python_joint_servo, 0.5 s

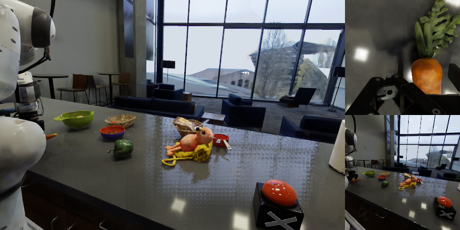R joints 29 23 28 -117 -16 135 135, 334 488 19, -1 -2 -100, 94 35 -1, 66. Camera -121 -482 413, 88 40 -26, 43 -90 4
arm.servo_j([0.509, 0.399, 0.481, -2.034, -0.275, 2.360, 2.357])
arm.gripper.move(0.066)

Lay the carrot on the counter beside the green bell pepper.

arm.servo_j([0.504, 0.392, 0.483, -2.058, -0.273, 2.400, 2.352])
arm.gripper.move(0.004)
